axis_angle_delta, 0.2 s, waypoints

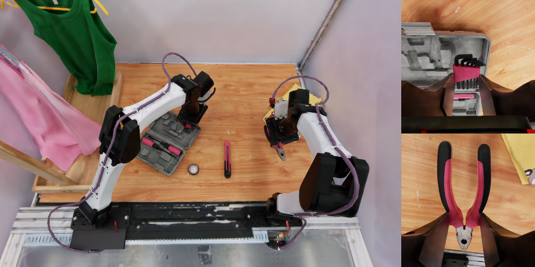R 262 -345 81, 27 5 -96, 22 -98 1, 44. L 342 -3 71, 16 -8 -98, -49 -87 -1, 35. Camera -101 -30 844, 47 -2 -88, -1 -100 2

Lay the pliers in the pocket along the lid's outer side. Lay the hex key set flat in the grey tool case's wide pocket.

right position: -0.1 0.0 -0.3; rotation: 0.18 0.79 0.59 0.4; gripper: 3.0
left position: 0.6 -0.1 -1.3; rotation: -0.60 0.49 -0.63 0.8; gripper: 2.1
